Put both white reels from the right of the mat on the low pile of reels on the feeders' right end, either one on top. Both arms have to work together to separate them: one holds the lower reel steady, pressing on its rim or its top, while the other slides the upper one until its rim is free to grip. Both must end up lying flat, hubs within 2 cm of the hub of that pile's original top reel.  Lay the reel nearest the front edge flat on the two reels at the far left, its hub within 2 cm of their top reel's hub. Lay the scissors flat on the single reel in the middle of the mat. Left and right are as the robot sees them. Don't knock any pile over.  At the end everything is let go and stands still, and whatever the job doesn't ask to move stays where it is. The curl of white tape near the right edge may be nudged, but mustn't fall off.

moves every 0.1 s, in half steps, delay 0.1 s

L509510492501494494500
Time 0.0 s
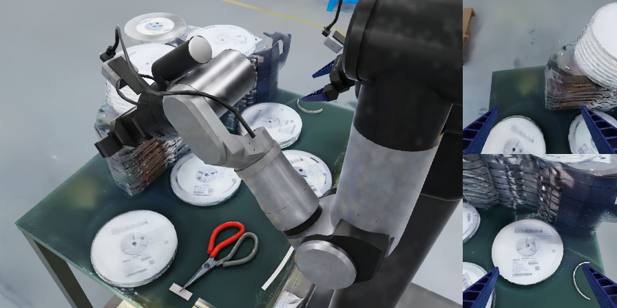C544 R549647462425558532538497593103e658584415 L450620390436559549562501579104e538615327

L515518483502486487500
L533536466501474473487e504500487
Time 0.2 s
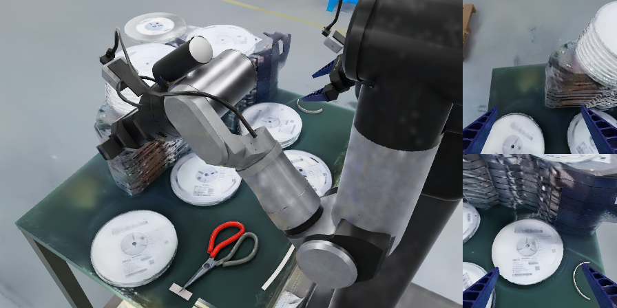C544 R549647462425558532538497593103e658584415 L452622388436562546557498582104e539615327

L547550455502464463487e503498483
L557564443500456455481
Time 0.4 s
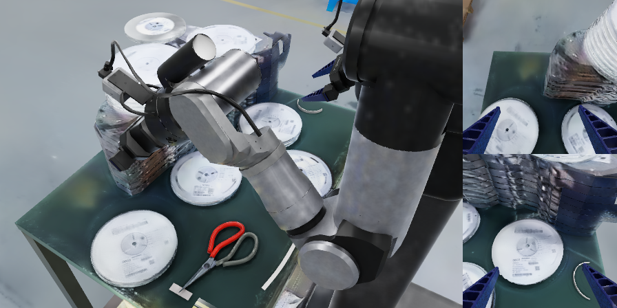C544 R549647462425558532538497593103e658584415 L455626384439568541548491587095e539615327

L569574439505448448487
L574578446504444444485e515502514
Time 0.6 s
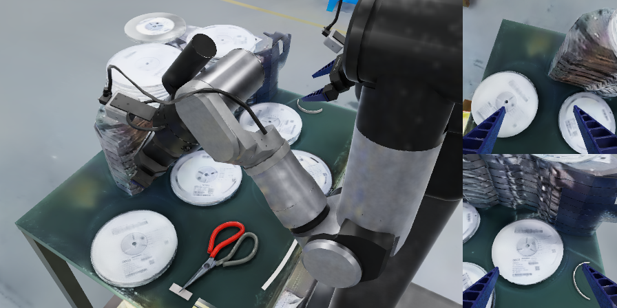C544 R549647462425558532538497593103e658584415 L462633378446578531529483594083e541615328

L578582456504442442490e479494459
L578580470504444442488
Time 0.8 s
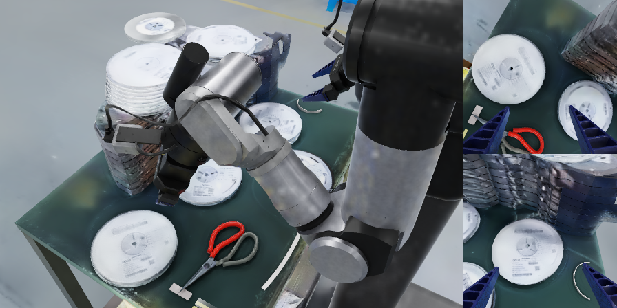C544 R549647462425558532538497593103e658584415 L470642373458588522502477597073e541615328

L581582474502446441492
L589588476499442437491e455474431
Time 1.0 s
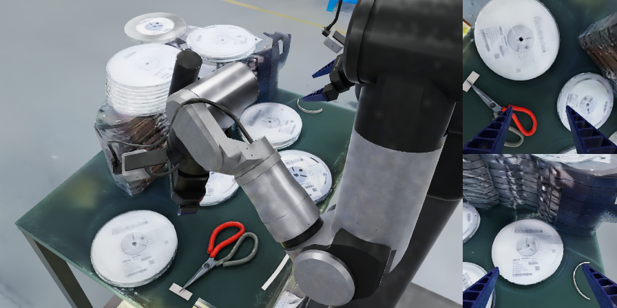C544 R549647462425558532538497593103e658584415 L477649371472594518479476595065e536613318

L590590482499438437494e495494481
L573574489501450449494
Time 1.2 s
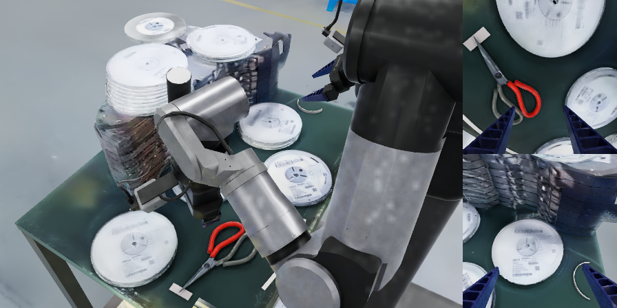C544 R549647462425558532538497593103e658584415 L486659368492599514453483587060e532611313

L560560494505458457500
L540540497503470471500
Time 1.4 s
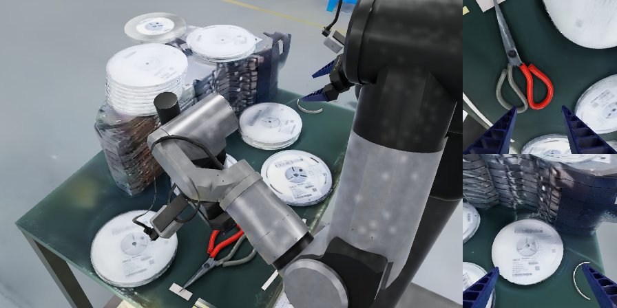C544 R549647462425558532538497593103e658584415 L495667367510598516434495575056e535612314

L526526497501482482500e492492479
L512512500500492490500e485490474
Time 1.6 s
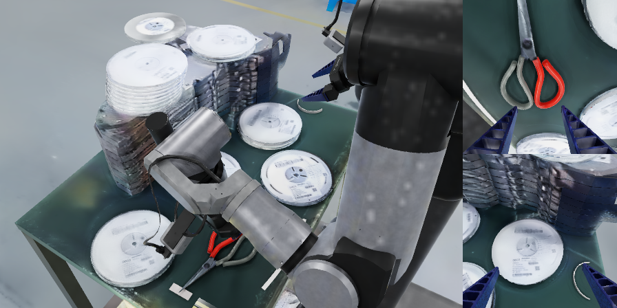C544 R549647462425558532538497593103e658584415 L498670368516597518428499569056e535612313

L503506493
hold
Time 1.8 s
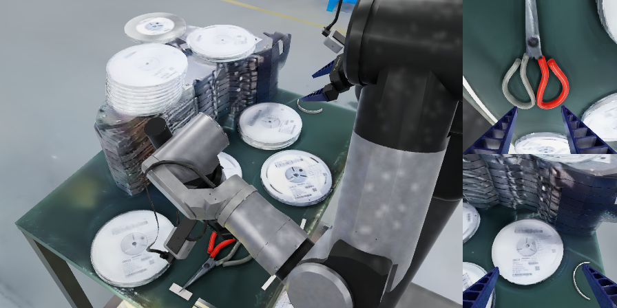C544 R549647462425558532538497593103e658584415 L498671367517597517428500569056e534611312

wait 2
L502514500
L504530497500498500500
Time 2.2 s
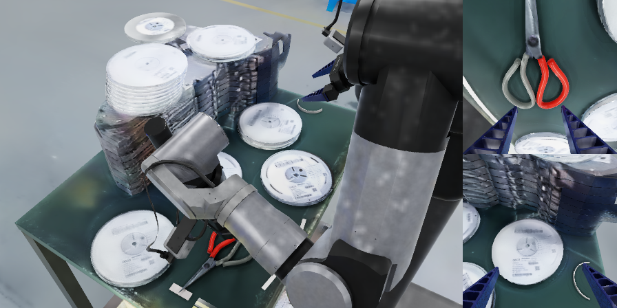C544 R549647462425558532538497593103e658584415 L498671367517597517428500569056e535611312

L507542495e502492475
L507546495500498500500e495490472
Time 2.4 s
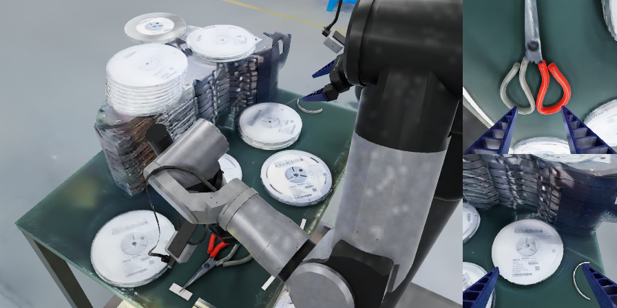C544 R549647462425558532538497593103e658584415 L499675367517597518427500568056e535611311

L505540493
L504530497
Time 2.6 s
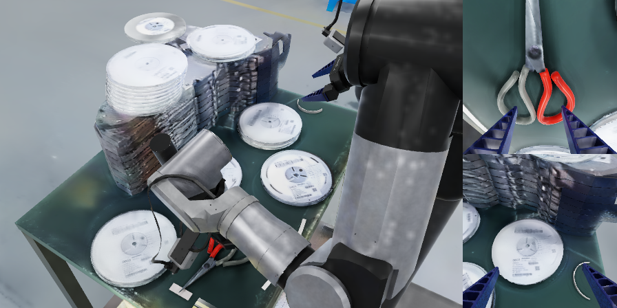C544 R549647462425558532538497593103e658584415 L499679366516597518427500568056e534610309

L500514498500500500460
L500504500500500500460e489492486
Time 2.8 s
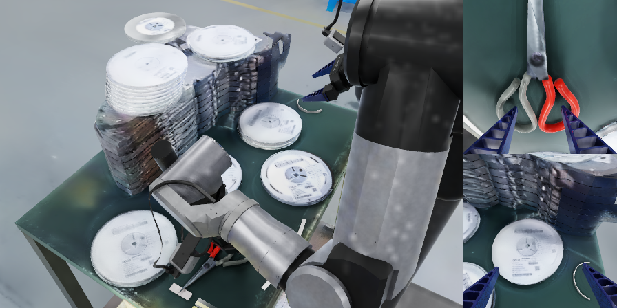C544 R549647462425558532538497593103e658584415 L499682366517597517427500568048e534610309

L500500500500500500474e489492486
L498500500500500500488
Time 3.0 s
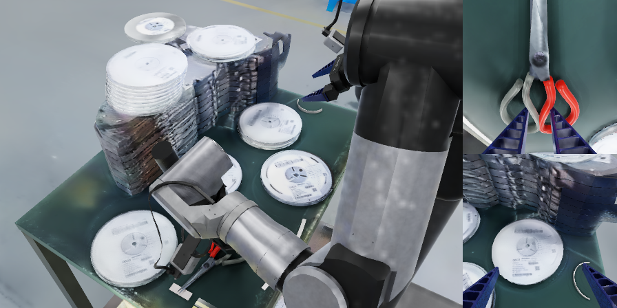C544 R549647462425558532538497593103e658584415 L499682366517597517427500568028e534609308

L498500500500500500487
L498500500500500500487
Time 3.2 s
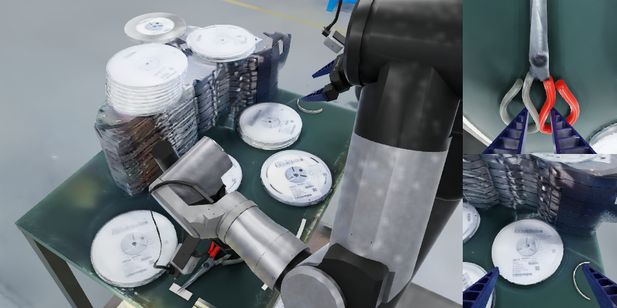C544 R549647462425558532538497593103e658584415 L499682366517597517427501568028e533609307

L498480502500508502490
L496462503500518502490
L494448511502548500490
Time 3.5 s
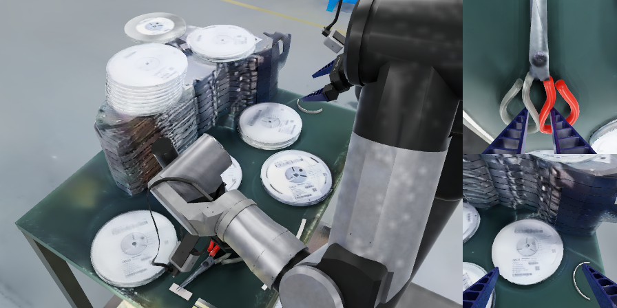C544 R549647462425558532538497593103e658584415 L499678366518597516431500572028e530608307

L493444517500572500490e401466505
L488462522500584502490e392458519
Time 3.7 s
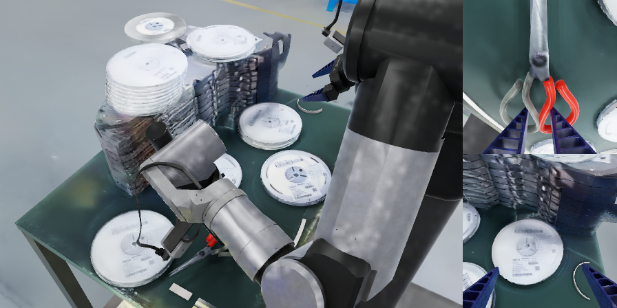C544 R549647462425558532538497593103e658584415 L499674368521597513446500584028e525606308

L489482516498592502490
L491492516498592500490
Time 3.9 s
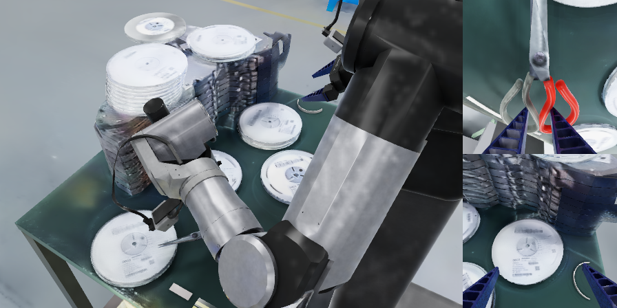C544 R549647462425558532538497593103e658584415 L498670371524597504486500599028e512602312

L489496518500590500490
L489498520498590500490e433460556
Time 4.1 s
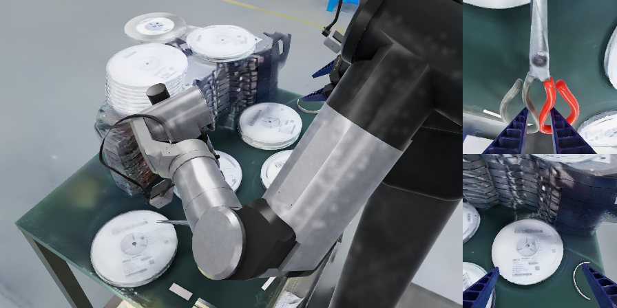C544 R549647462425558532538497593103e658584415 L497670372524597498512499599028e507600316

L490500522498590500490e437458560
L480500526498592502490
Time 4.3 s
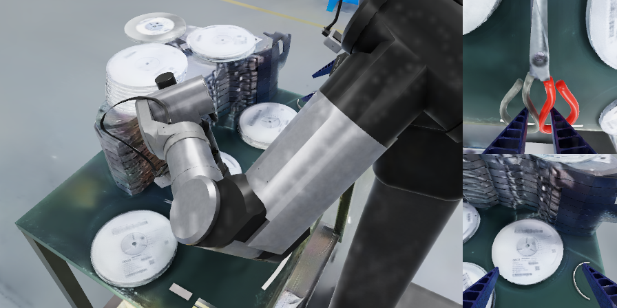C544 R549647462425558532538497593103e658584415 L496670375521597488553499585028e499595324

L482502534498590500490
L478502549498590500490
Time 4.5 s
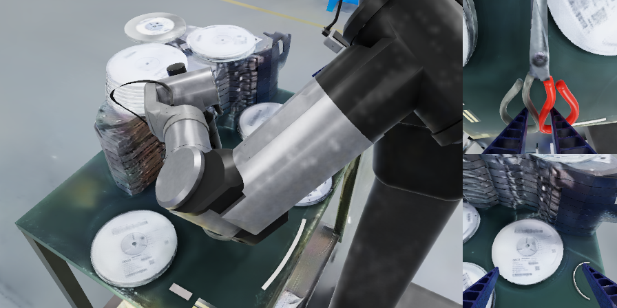C544 R549647462425558532538497593103e658584415 L495670378517597483573499568028e497593330

L473502555498590502490e474462586
L462504582500586502490e481456603
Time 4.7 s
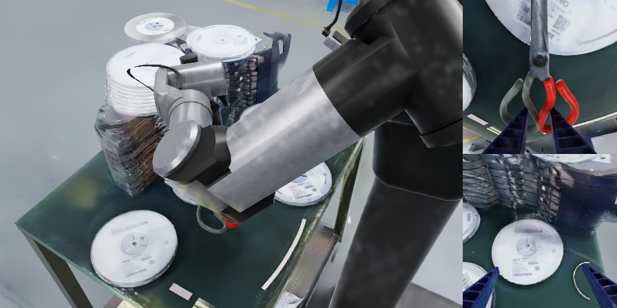C544 R549647462425558532538497593103e658584415 L493670385508597478595499531028e494590341

L452506598498584502490
L455516593498564502490
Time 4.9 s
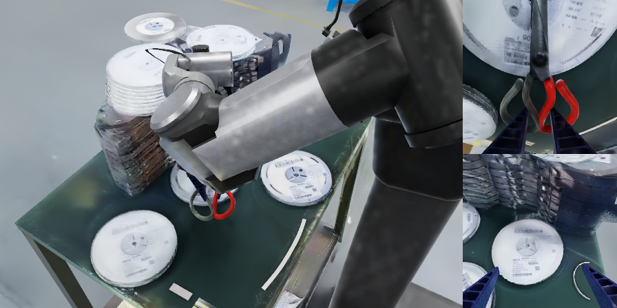C544 R549647462425558532538497593103e658584415 L490671393503597477600499506028e493587350

L459528578498546502490
L473532541498522502490
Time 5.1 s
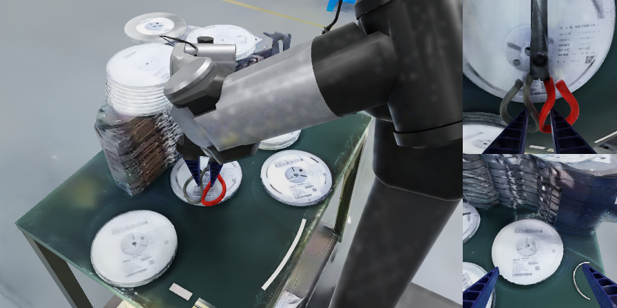C544 R549647462425558532538497593103e658584415 L485674405496597477598499479028e497585362

L486530513
L493518497
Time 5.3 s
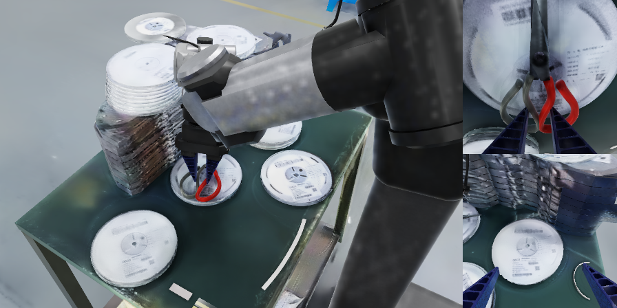C544 R549647462425558532538497593103e658584415 L484677407495597477597500478028e499584366

L498504498
L498500500
